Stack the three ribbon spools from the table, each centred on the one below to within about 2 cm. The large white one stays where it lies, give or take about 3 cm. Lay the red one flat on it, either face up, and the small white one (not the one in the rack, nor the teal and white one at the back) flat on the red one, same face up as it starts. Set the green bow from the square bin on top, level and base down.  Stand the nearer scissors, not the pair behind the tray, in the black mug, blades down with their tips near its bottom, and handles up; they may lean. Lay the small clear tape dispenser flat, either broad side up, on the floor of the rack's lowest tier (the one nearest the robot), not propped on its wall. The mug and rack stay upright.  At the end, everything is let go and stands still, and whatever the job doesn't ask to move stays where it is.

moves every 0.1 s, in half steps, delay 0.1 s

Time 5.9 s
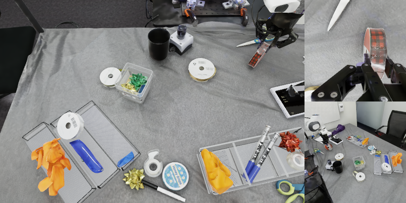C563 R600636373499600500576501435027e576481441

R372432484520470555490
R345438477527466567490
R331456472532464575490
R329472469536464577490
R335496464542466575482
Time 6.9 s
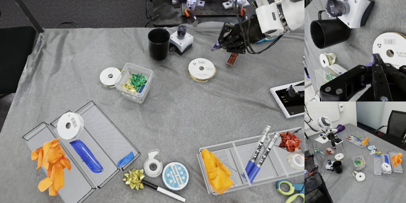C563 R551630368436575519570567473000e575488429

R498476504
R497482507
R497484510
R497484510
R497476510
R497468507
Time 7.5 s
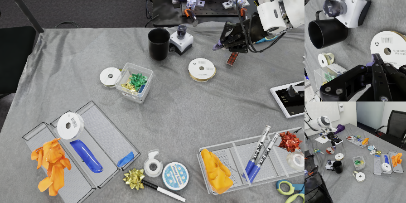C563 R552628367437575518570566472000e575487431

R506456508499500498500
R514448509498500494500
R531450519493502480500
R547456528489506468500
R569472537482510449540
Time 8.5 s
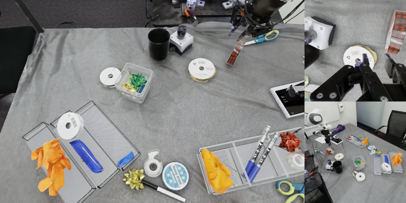C563 R570622375477597509585525454035e573477453

R545524524482510461520
R521514512488504479512
R508502501493500490500
R506496495494500495500
R507494493
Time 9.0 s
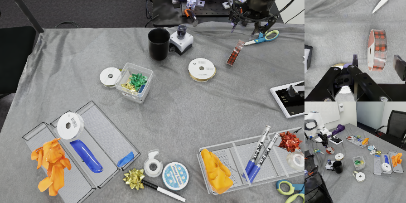C563 R577626380497600502585504448061e573476457

R505494494
R505496496
R503496498
hold
hold
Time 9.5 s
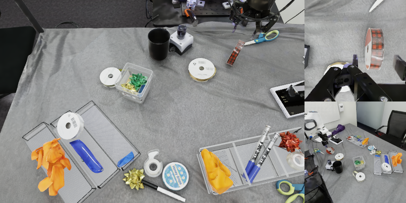C563 R578625379499600500585501448061e573476458

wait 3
R499510498
R499520496
R500536493503498500500
R502552489
R501564484
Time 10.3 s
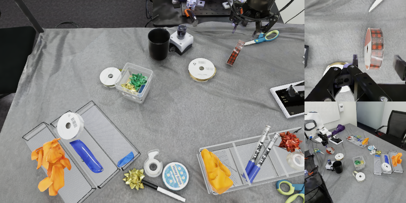C563 R578626379499600499585501448061e573476458

R501572482503496500500
R499564478
R499556478
R498538480502496503460
R499526481502496503460
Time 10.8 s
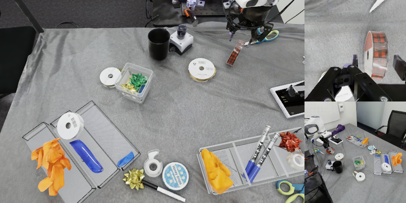C563 R578636378500600500586500449059e573479447

R498516484502498503460
R499512486501500502460
R501510487501500502463
R499510488501500502472
R500510490501500502474
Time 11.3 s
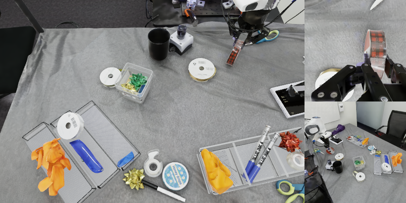C563 R578637377500600500586500450027e573480445

R500510493501502502474
R499510496501502502474
R498510497
R498510497
R498510497
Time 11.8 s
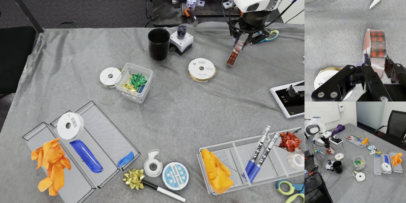C563 R579637376499600500587501450026e573480444

R498510497
R498508497
R499508498
R499508498
R499508498
R499510498
R499510498
R499510498
R499508498
R496492498
R495476496504502502490
R475456489515508514490
R453436482528512524490
R426430472541518542490
R409432463547524555490
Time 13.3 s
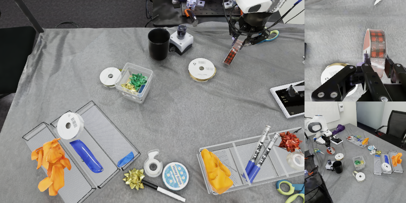C563 R576635375494600505586508449026e573480445

R401452456551526564490
R400478451554526567490
R404508449552524568490
R407528447552524568490
R427542454541520557490
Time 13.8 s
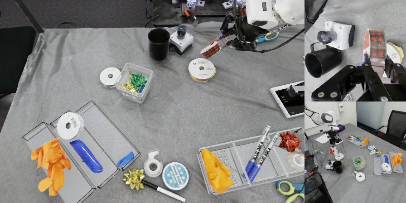C563 R557624369462585536567552447026e574485433

R447546462533514545490
R474536474520510527490
R491522484513506515490
R501502492509504509490
R503488498506502505490
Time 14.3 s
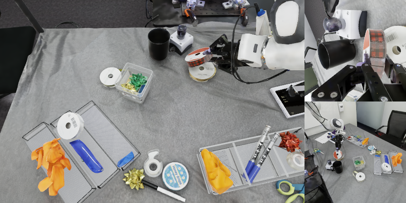C563 R546634363446565553546576454026e579504412

R506482501505502504490
R506482505
R506482505
R507484507
R506486505
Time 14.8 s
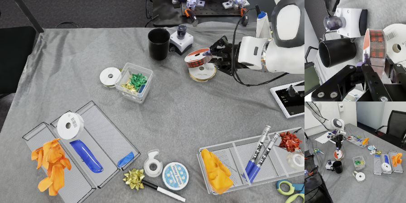C563 R546634362445564554545577455026e579505411

R506492505
R505496504
R505498504
R504500502
R504500502
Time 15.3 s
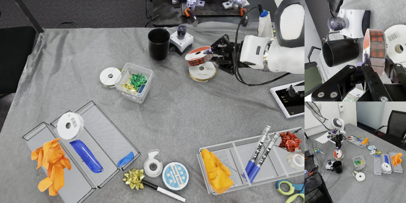C563 R546632363445562555544578456026e579505411

R504500502
R504500502
R504500502
R504500502
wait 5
R500506500
R500514500
R500520497
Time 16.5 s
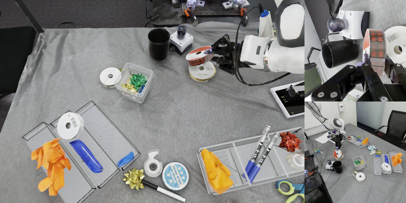C563 R547632363445563556544578456026e579505411

R500526497
R503532493
R506538491
R510544483497500500518
R514550478497500500518
R514554472497500500518
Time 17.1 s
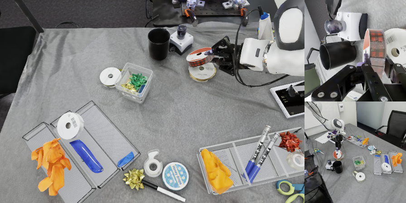C563 R548635363446562556545578456030e580507409

R516558471497500500511
R516558468
R516558468
R518542467
R521530465
